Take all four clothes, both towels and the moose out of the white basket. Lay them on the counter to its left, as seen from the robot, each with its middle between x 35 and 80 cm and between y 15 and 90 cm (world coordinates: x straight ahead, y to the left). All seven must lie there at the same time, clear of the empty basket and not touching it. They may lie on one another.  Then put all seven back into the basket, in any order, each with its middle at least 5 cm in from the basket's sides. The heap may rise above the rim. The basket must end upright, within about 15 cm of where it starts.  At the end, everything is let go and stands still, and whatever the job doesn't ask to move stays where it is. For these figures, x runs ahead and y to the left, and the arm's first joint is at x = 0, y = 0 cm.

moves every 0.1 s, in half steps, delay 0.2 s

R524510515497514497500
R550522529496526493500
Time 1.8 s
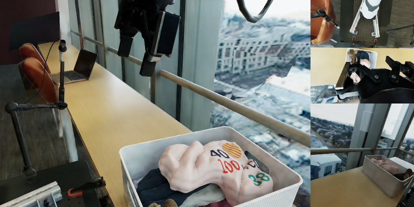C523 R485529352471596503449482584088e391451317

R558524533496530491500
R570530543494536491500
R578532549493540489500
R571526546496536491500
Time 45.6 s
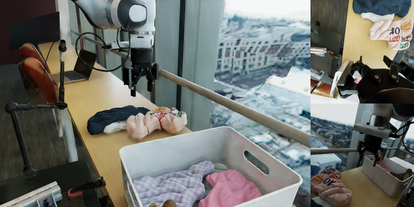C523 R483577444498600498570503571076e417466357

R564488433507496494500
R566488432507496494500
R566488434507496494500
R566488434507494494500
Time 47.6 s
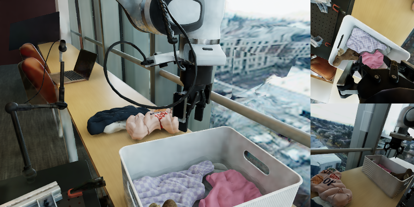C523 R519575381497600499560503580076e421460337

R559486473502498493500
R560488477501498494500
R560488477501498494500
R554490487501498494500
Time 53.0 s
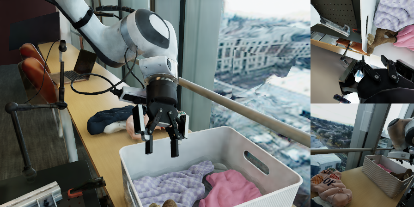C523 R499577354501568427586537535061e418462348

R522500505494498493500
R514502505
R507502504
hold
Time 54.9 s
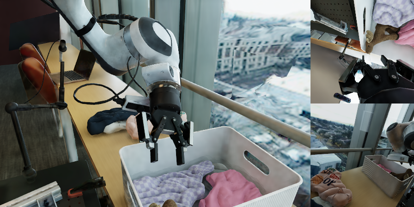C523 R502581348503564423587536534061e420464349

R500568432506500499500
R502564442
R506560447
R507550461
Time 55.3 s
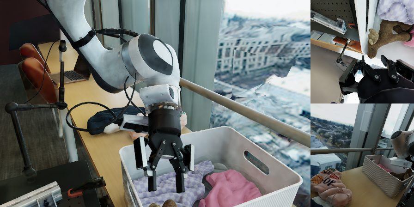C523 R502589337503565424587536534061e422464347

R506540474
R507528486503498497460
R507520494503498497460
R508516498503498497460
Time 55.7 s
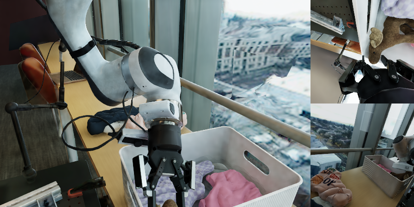C523 R501595331502565424587536534060e424465347

R506514499503498497460
R505514497503498497461
R503514497504500499463
R501512498504500499463
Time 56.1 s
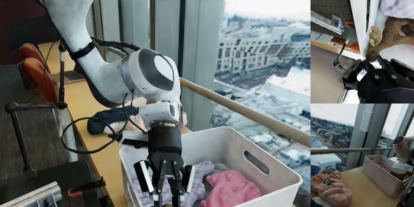C523 R502595331503565424587535534037e424465347

R502512500504500499463
R502512500
R502512500
R502512500
R502512500
R500464508
R497414515
R498368527
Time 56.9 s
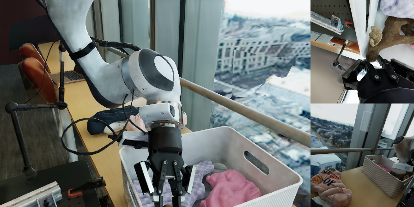C523 R502595331504565424587535534037e424464346

R498328533500500502464
R493358531501498504466
R494358536501500504466
R495360540501500506466
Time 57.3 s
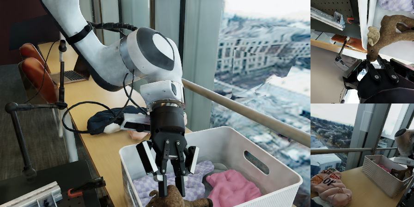C523 R504585333505565425588533534034e420461343

R500362543500502508490
R501366547502502508490
R498382544502502508490
R497394540502502508490
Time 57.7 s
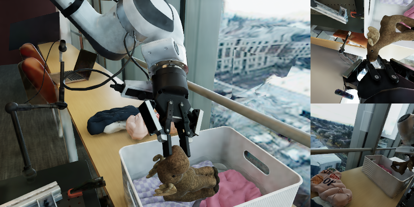C523 R506563338507565425588531535034e413457337

R491428529500502510490
R487454522500502510490
R483476516500502510490
R482486513502502510490
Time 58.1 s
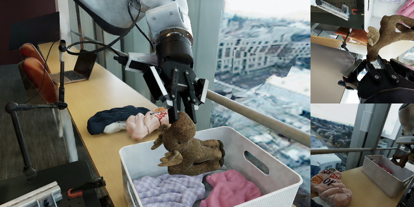C523 R508550342507565425588531536034e410456335

R481488513502502510490
R482488513502502510490
R486488512502502508490
R492490508
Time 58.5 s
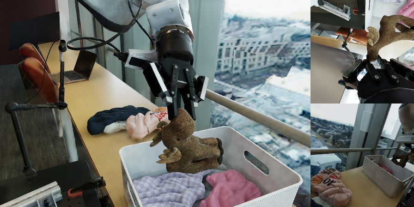C523 R508549342506566425588532535034e410456335

R495494505
hold
hold
hold
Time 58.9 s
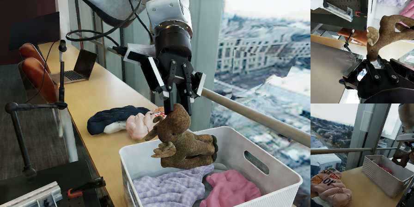C523 R506547344504566425587535535033e410456336

hold
R499504523504486509490
R497508548511474518490
R495510573518464524490
R498512585523460525490
R499512589525456527490
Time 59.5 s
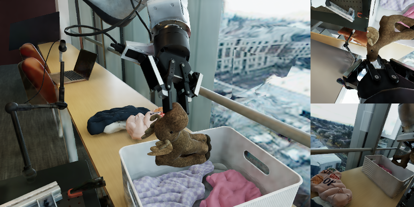C523 R505547347504568427582539541033e410456336

R500510586525456527490
R500510584526456529490
R500510584524456529490
R500510584524456529490
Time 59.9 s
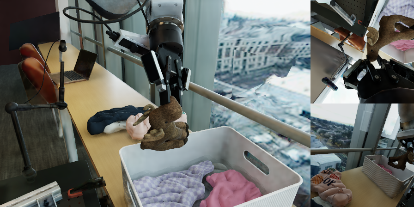C523 R504549360507576436565545561033e409456337

R502512586524456529490
R503514588523456527490
R507516589523456527490
R507518589523456527490
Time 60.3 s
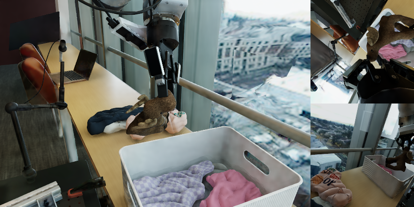C523 R502550372506584446542546578033e409456337

R510520590524458529490
R512520590524458529490
R514522589523458527490
R516522589521458528490
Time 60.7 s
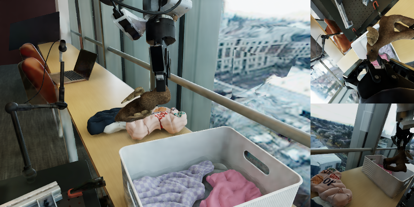C523 R500551385503591458517541590033e410456339

R516522589521458528490
R517522584521458528490
R515522579522460530490
R515524570522460530490
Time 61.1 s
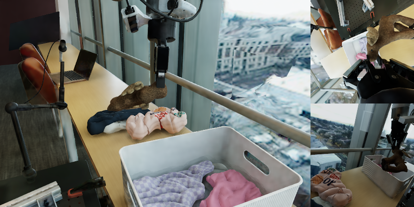C523 R498553398496595468490531594033e413459343

R514524565520460530490
R513528561520460530490
R510530557518460531490
R511536553518460533490
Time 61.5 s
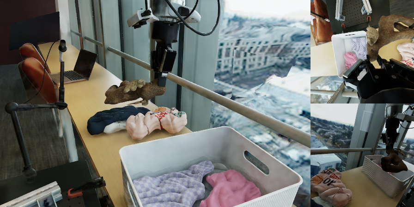C523 R498555409488597478466517592033e418462348

R512540551518460533490
R514558550514472523490
R515574552510484514490
R513582552504494507490
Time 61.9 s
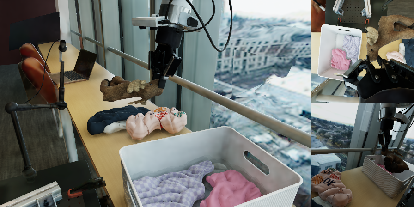C523 R496559417477596483445501584033e424467353

R511594545
R517600535
R519606526
R518608516
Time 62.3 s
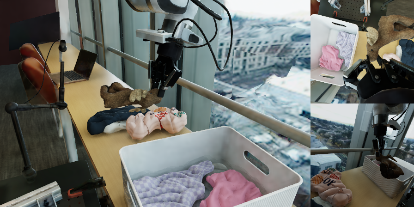C523 R496569424472595484440496580033e429474358

R517610510501504496490
R514610505501504496490
R511612502
R510612498
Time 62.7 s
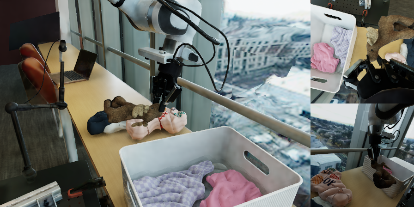C523 R497584426472595484440496580032e432479362

R507612496
R507612496
R507612496
R507610496
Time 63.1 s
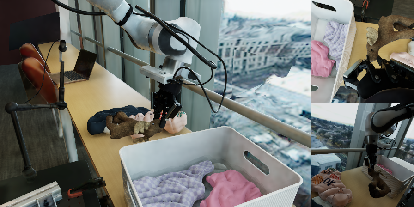C523 R497598427472595483440496580032e435484365

R505582497
R506574499
R508564498
R508560500
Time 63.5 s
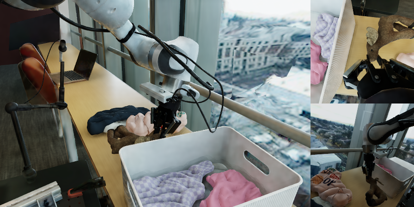C523 R497612426472595483440497580032e438490367

R510558498
R510548500
R510542500
R511536502
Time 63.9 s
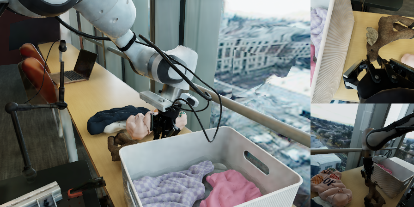C523 R496619426472595483440497580032e439493369

R511534502
R511534502
R511534502
R511538502
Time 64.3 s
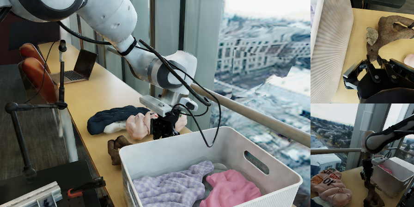C523 R496623426472595483440497580032e440495370

R511538502
R510536500503504497533
R510536500503504497533
R510534500503504497533
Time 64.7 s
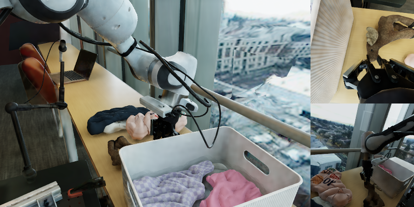C523 R496623426472595483440497580032e440496370

R510530498503502497525
R510524498503502497515
R510516498501502498506
R505508497
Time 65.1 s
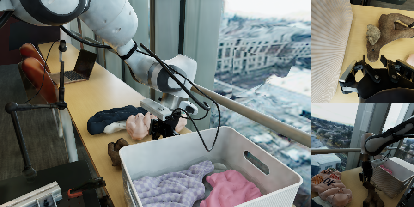C523 R497626427473595484440497580062e441497370

hold
hold
hold
hold
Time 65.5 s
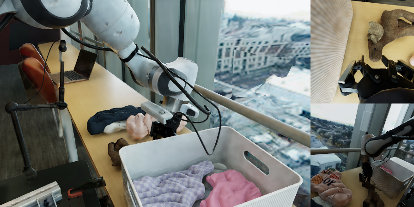C523 R498628426473595485441496581065e441498370

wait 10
R509450494498510499500
R520402489497522497500
R529358483497528497500
R531332476497532497500
R534330463498534499500
